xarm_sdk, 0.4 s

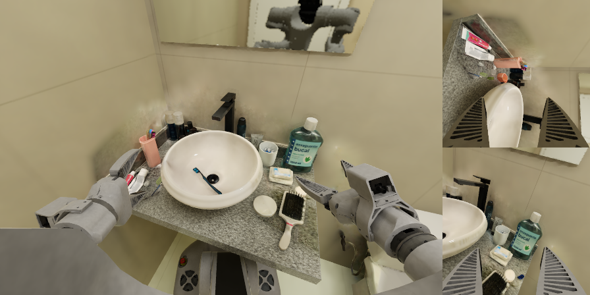R 117 -249 228, 93 3 -36, 15 -94 32, 118. L 119 259 225, 93 0 -36, 36 0 93, 119. Base. Camera -226 26 594, 78 0 -63, 0 -100 0
right.set_servo_cartesian([116.8, -249.3, 228.1, 138.1, -61.3, 47.4])
right.set_gripper_position(839)
left.set_servo_cartesian([118.8, 258.8, 225.2, 110.9, -0.2, 89.7])
left.set_gripper_position(843)
base.move(0.0, 0.0, 0.0)

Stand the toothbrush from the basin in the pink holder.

right.set_servo_cartesian([116.8, -249.1, 228.0, 138.2, -61.3, 47.3])
left.set_servo_cartesian([148.0, 244.4, 213.0, 112.5, -0.1, 84.8])
left.set_gripper_position(398)
